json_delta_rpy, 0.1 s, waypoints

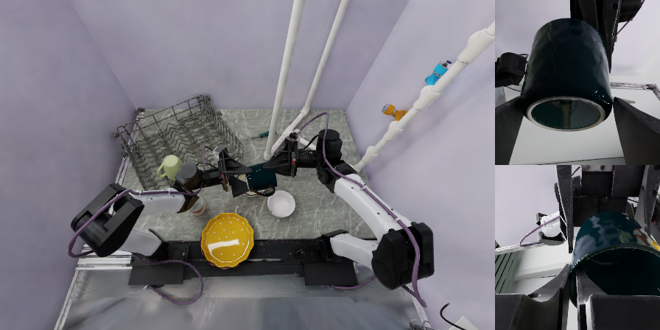R 212 -73 295, 11 99 -11, -18 -9 -98, 5. L 192 -15 250, 17 -98 10, 17 13 98, 89. Camera -123 6 855, 52 -2 -86, -1 -100 2

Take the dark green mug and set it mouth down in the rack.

{"right": {"position": {"x": -0.2, "y": -0.1, "z": -0.6}, "rotation": {"roll": -0.3, "pitch": 0.2, "yaw": 0.6}, "grip": 0.00}, "left": {"position": {"x": 2.7, "y": -1.1, "z": -2.1}, "rotation": {"roll": 0.3, "pitch": 0.1, "yaw": 0.5}}}
